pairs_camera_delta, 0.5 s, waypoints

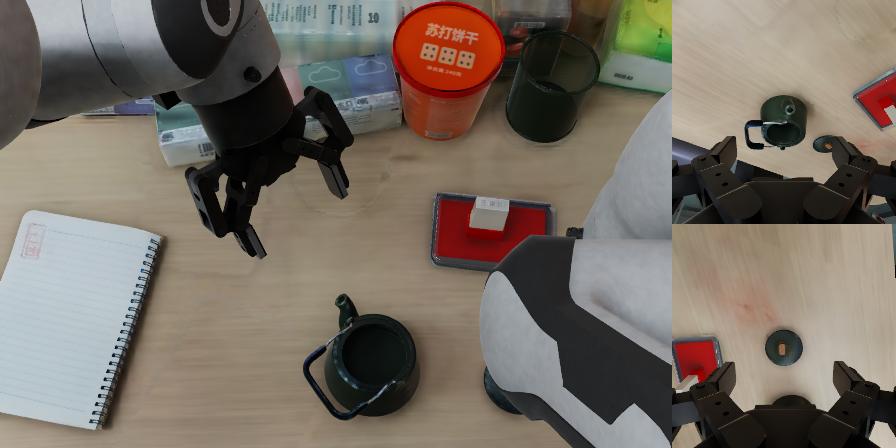R 208 90 776, -1 44 90, -18 88 -44, 85. L -34 -5 821, 32 73 60, 77 -57 29, 85. Camera 898, 0 -44 -90

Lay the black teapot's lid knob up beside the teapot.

R: position x=-1 y=-1 z=+2 rotation rx=+0.1 ry=+0.3 rz=-0.2 grip=-1 | L: position x=-1 y=+1 z=-1 rotation rx=+0.3 ry=-0.2 rz=-0.4
